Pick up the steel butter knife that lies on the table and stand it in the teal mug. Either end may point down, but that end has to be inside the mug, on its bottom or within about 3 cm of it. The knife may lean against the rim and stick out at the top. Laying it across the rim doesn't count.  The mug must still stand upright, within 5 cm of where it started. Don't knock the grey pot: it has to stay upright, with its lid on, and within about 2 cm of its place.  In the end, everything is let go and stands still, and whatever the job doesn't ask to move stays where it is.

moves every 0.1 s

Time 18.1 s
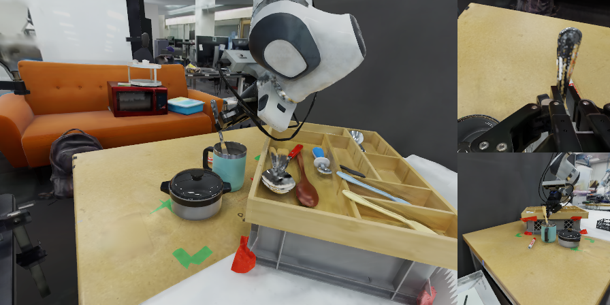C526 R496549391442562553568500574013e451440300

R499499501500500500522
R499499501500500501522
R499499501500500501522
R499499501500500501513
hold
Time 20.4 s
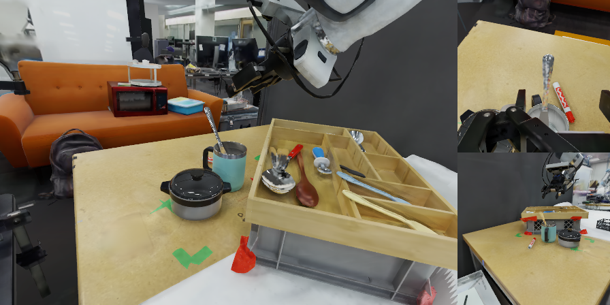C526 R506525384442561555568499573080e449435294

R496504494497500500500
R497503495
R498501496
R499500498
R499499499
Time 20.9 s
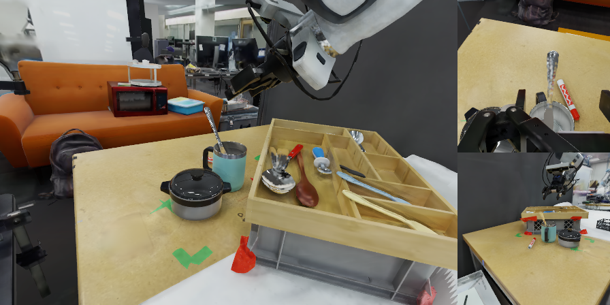C526 R505527383442562553568501574080e449435294

R499498499
hold
hold
hold
hold
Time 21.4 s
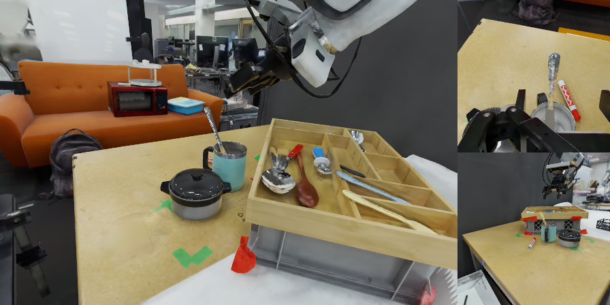C526 R504526382442562553568501574080e448434294

R502502500
R502502500
hold
hold
hold
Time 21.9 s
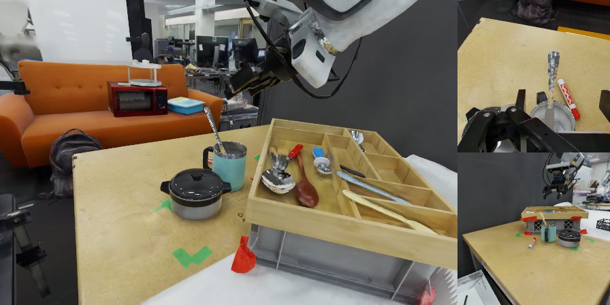C526 R505526382442562553568501573080e448434294

hold
hold
hold
hold
hold
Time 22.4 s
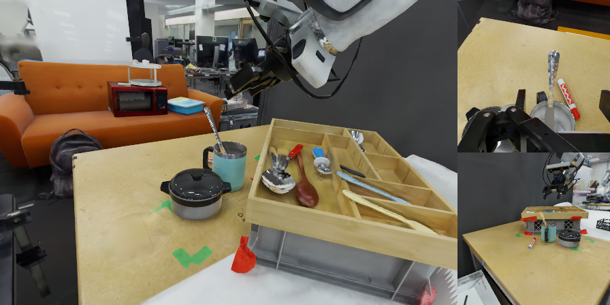C526 R505526382442562553568501573080e448434294

hold
hold
hold
hold
hold
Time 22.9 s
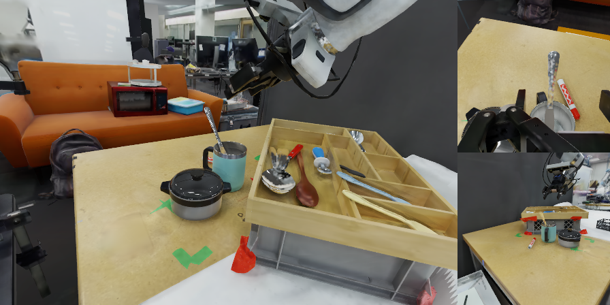C526 R505526382442562553568501573080e448434294

done
